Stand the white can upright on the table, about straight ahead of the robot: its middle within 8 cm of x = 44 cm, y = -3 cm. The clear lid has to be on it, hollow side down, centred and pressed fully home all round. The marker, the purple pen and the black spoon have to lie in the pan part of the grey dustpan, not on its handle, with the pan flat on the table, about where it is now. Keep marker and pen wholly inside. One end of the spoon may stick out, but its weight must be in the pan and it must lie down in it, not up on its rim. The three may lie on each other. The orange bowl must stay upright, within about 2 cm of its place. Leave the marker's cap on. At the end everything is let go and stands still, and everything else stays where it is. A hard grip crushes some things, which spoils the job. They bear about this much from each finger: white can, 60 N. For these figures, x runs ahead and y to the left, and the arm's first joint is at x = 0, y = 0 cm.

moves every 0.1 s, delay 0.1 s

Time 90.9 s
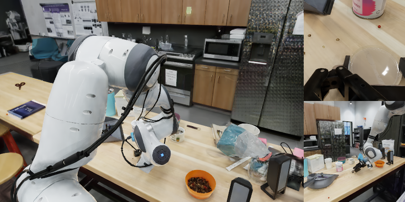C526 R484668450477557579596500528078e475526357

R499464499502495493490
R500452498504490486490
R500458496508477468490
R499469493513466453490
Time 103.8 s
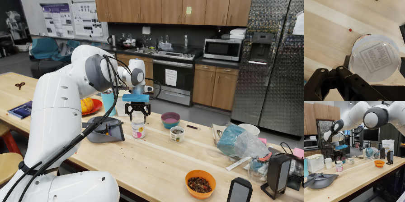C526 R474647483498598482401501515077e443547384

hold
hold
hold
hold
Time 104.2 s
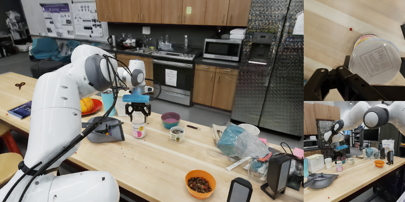C526 R474648483498599484401501515077e442547384

hold
R500499497
R499499496
R499499494
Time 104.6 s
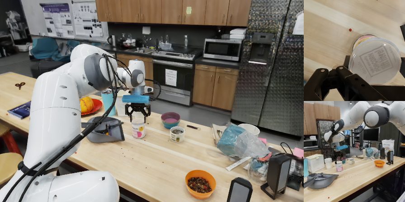C526 R473648483498599484401501515077e442546383

R499498493
R500498494
R500497495
R500498495
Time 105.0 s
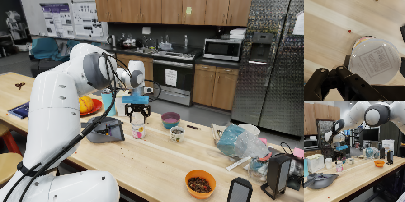C526 R473648482498599485401500515077e442545383

R500498496
R501498496
R501498496
R501498496
R501498496
R501499497
R501499497
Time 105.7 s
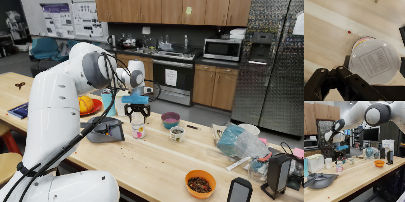C526 R473648482498599485401500515077e442544382

R501499497
R501499497
R501499498
hold
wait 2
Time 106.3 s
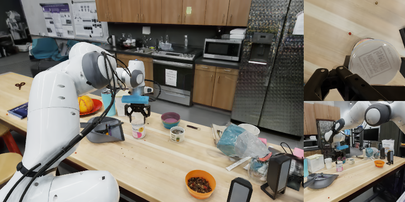C526 R473648481498599484401500515077e441544382

hold
R501501501503500499490
R501502501506500499490
R501503501509500499490
R501503501511500498490
R500504499511500499490
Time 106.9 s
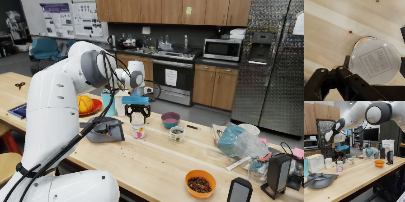C526 R474648482499599489401501515077e441542380

R499504499510500499490
R499505498508501500490
R499506499507501500490
R499509498505501500490
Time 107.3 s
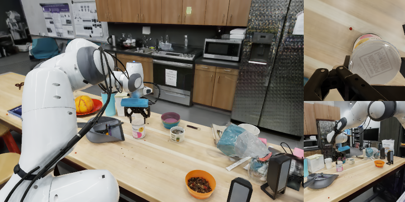C526 R473648481501600495401501514077e440539378

R499512498504501500490
R499514499504501501490
R499516501504501501490
R499520500503501501490
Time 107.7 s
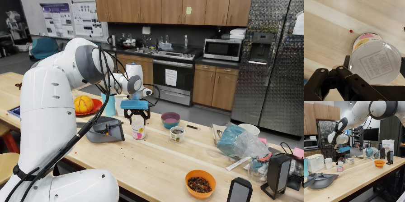C526 R473650480501600497401501515077e440537377

R499523499503501501490
R498526499
R498527498
R498529498
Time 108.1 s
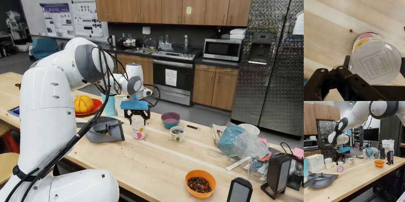C526 R474650480501600498401501515077e440537376

R498532497
R498535496
R498535496
R498535496
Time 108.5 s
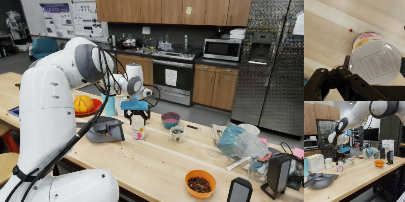C526 R474650480501600499401501515077e440536376

R498535496
R498535496
R498535496
R498535496
R498535496
R498535496
R498535496
R499521497
R500507498
R500496499
R500484500
R500485500
R501485502
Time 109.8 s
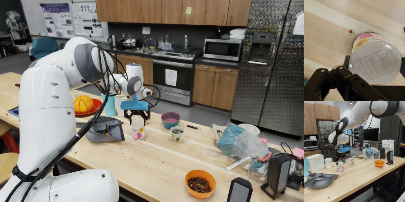C526 R473649479500600498401500515077e440536376

R501488503
R502491504
R502493504
R502493504
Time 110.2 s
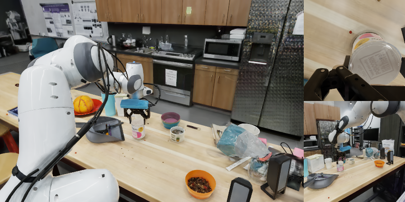C526 R473648479500600498401500515077e440535375

R501494504
R501495504
R500497503
R500499503
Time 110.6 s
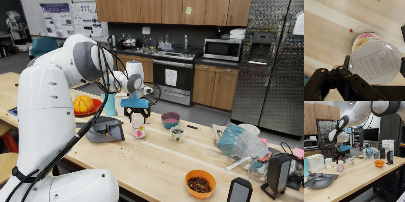C526 R474646479500600499401500515077e440535374

R500500502
R500501502
R501501502
R501501502
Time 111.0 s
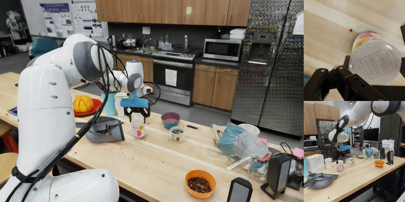C526 R473646480500600499401500515077e440534374

R501501502
R501501502
R501501501
R501502501
R501502501
R501502501
R501502501
R501502501
R501502501
R501501501
hold
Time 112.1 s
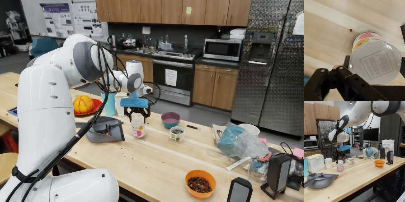C526 R473646480500600499401500516077e440535374

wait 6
R502495495
R504489490
R509489476
R511490463
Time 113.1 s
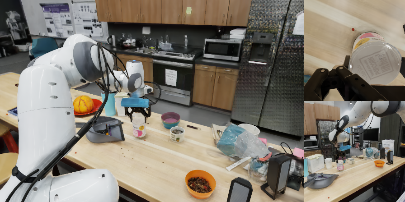C526 R475645480501600500401501516077e440534374

R509492456
R507494449
R506495445500497502490
R504495448501497503490
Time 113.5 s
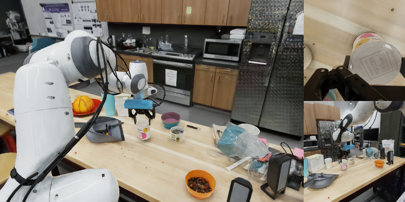C526 R481645471503600499402503518077e441530370

R504495446501497503490
R505495444501497503490
R504495448501497503490
R504495447501496503490
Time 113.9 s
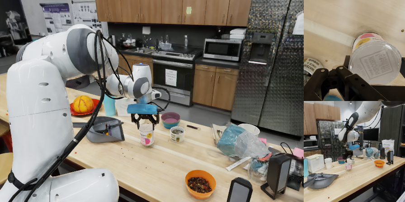C526 R487645459503600498402503518077e444524363

R504495446502496503490
R502496450502497503490
R502496449502497504490
R503496448502497504490
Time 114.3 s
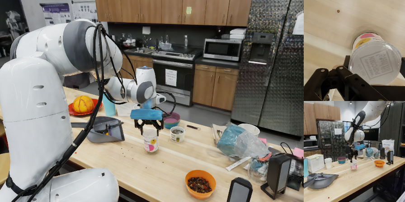C526 R492645447503600498402504518077e447519355

R502495452502497503490
R502495451502497503490
R502495449502497504490
R501496453502497504490
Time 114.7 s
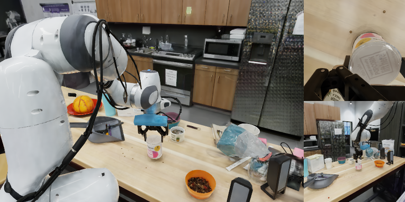C526 R497645433504600497402504517077e451515346

R502496452503497504490
R503496453503498504490
R502496455503498504490
R501499460503498504490
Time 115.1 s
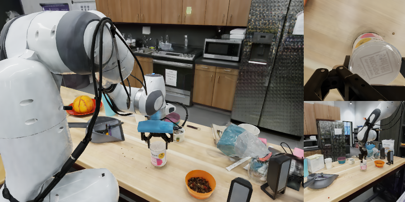C526 R502645420504600497401504516077e455512337

R498502466504499504490
R496504472504499504490
R495504477503498503490
R495503480503497503490
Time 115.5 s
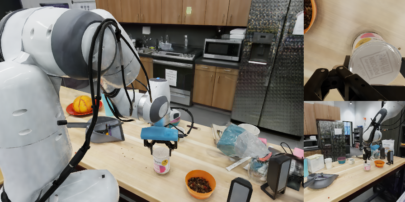C526 R504647412502600498402503517077e458511331

R495502484502497503490
R495503488503497503490
R494504491503498503490
R494506493503498502490
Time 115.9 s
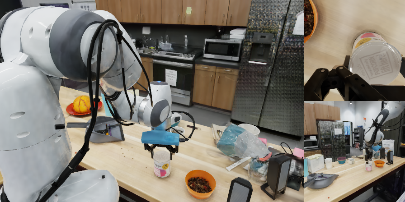C526 R504648410502600498402503517077e458511330

R493508494502498503490
R494506495502498503490
R495505496502498503490
R495503497502498503490
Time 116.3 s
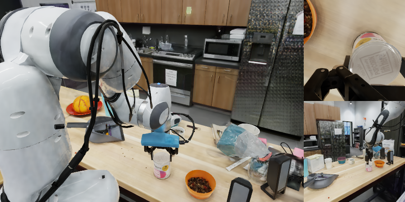C526 R504650409502600499401503517077e458511330

R495503496501498502490
R495503496501499502490
R495503496501499502490
R495503496501499502490
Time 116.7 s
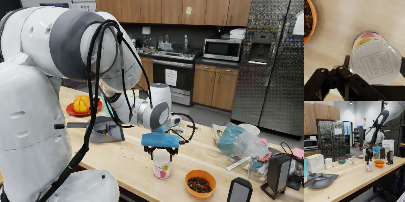C526 R504650409502600499401502516077e458511330

R495503496
R495503496
R494503496
R497501498
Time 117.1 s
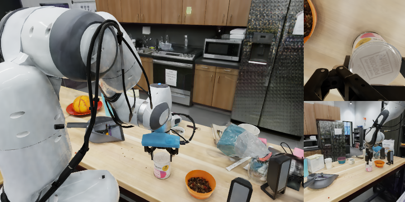C526 R504650409502600499401502516077e458511330

R500500500
R500500500501499502514
R500500500501499502512
R500500500500500501512
R500500500500500501505
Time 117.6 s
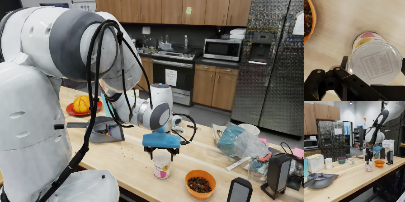C526 R504650409501600500401501515089e458511330

hold
hold
hold
hold
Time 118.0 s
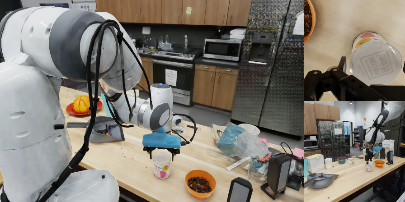C526 R504650409500600500401500515089e458511330

hold
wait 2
R500492500
R500485500
R500469500
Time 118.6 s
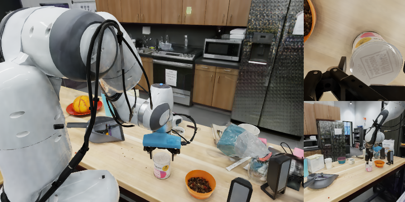C526 R504649409500600500401500515089e459511329

R499454498
R497437497
R496427496
R496442495
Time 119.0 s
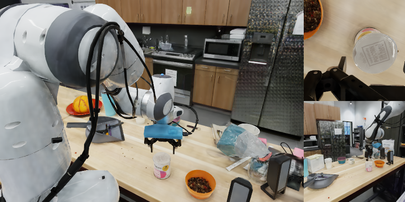C526 R505639411500600499401500514089e460510323

R496462493
R497482491
R497494491498502498500
R497498492498502498500
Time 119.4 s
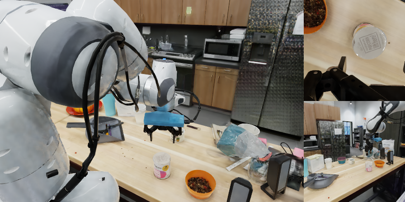C526 R505627411498600502401498514089e462510312

R497499493498502498500
R497499494
R498498495
R498498497
